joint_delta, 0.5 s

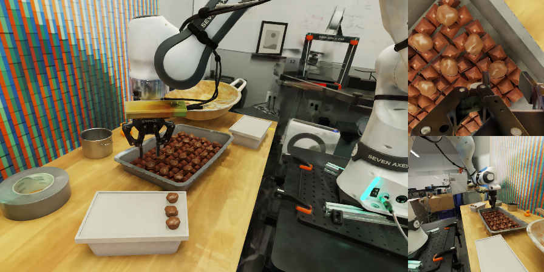R joints 16 30 5 -113 -5 143 70, 571 218 73, 0 -1 -100, 71 70 -1, 37. Camera 213 680 414, 35 -83 -43, -90 -43 9

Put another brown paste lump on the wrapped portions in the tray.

R563391516395512497635505
